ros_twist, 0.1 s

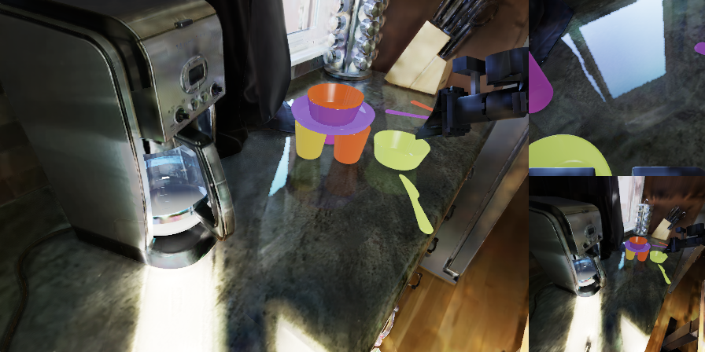R 420 -175 51, 85 -15 -51, -32 -91 -26, 0. Camera 271 548 411, 52 -60 -60, -75 -66 2

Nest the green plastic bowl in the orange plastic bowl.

twist: {linear: {x: -0.013, y: 0.007, z: 0.038}, angular: {x: -0.01, y: 0.08, z: 0.00}}
gripper: {position: 0.000}
